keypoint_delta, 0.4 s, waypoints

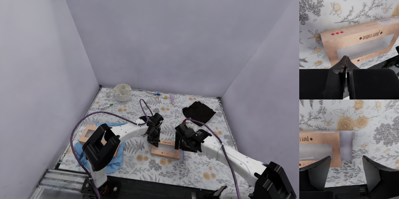R 230 732 259, 10 92 37, 99 -4 -16, 68. L 74 757 284, 37 93 3, 91 -36 -19, 0. Camera 805, 2 75 66, 100 -3 0

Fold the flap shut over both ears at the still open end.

R504507496521504495511494494 L497510501488504499487503499
